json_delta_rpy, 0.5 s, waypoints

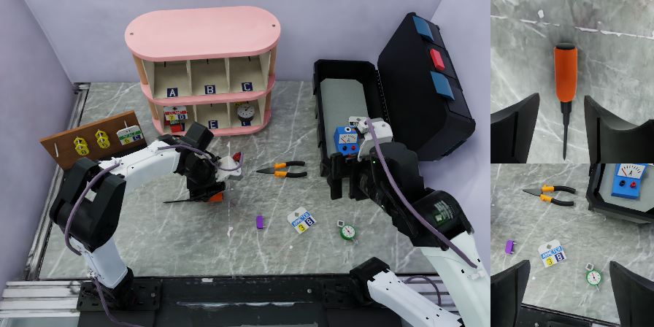R 201 -233 282, 80 17 -57, 20 -98 0, 79. L 278 94 50, 5 -42 -90, -99 -11 0, 43. Camera -185 13 961, 52 -3 -85, -2 -100 2

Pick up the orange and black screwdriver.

{"right": {"position": {"x": 0.1, "y": -0.2, "z": -0.1}}, "left": {"position": {"x": 0.2, "y": -4.4, "z": -30.1}, "rotation": {"roll": 0.8, "pitch": 0.8, "yaw": 0.0}, "grip": 0.51}}
